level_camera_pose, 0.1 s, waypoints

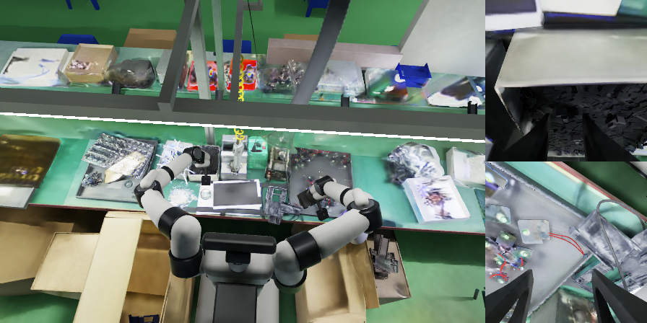R 305 1235 538, -8 98 16, -90 0 -43, 52. L -152 1267 739, 0 94 33, -100 -1 1, 28. Camera 1343, 1 86 52, 100 -1 0
R576809385492598516410500457052 L462817435500594533400499501028

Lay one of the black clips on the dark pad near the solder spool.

R582810381496599515403500475048 L462817435500594534400499500029
